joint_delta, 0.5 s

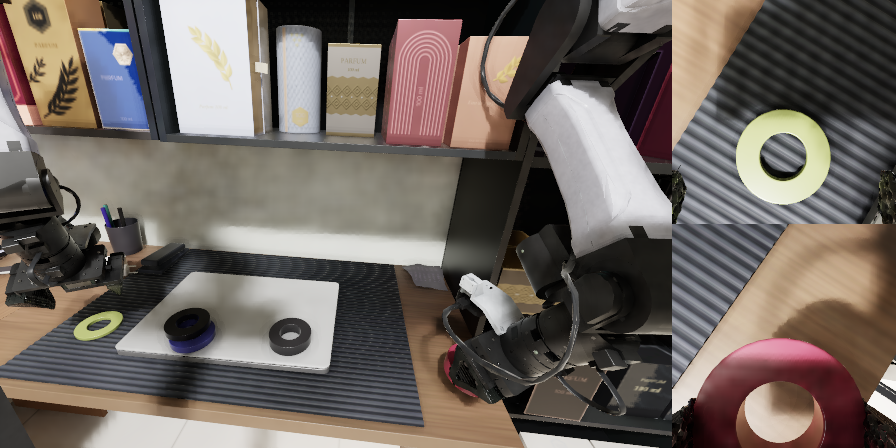R joints 5 200 61 77 -15 -23, 236 -172 63, 44 28 -85, 54 -84 0, 71. L joints 42 184 79 41 5 10, 295 470 78, 38 21 -90, 51 -86 1, 93. Camera -81 11 398, 92 7 -38, 9 -100 4

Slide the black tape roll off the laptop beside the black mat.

R497506499470522500483 L496522510480482491501
